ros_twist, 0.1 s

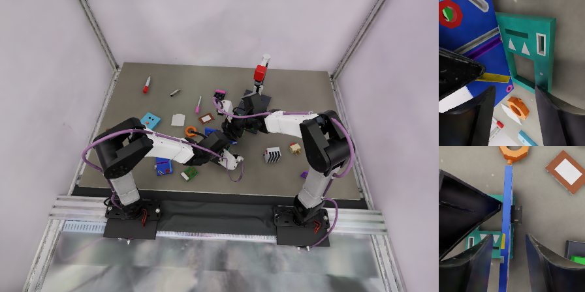R 319 -14 67, 15 78 -60, 98 -21 -3, 40. L 285 35 37, 61 -29 -74, -67 32 -67, 50. Camera -192 -1 869, 49 1 -87, 4 -100 2

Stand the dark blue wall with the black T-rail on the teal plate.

right_twist: {linear: {x: 0.030, y: 0.002, z: 0.139}, angular: {x: 0.27, y: -0.05, z: -0.21}}
right_gripper: {position: 0.040}
left_twist: {linear: {x: -0.017, y: 0.003, z: 0.003}, angular: {x: 0.04, y: 0.07, z: 0.00}}
left_gripper: {position: 0.084}
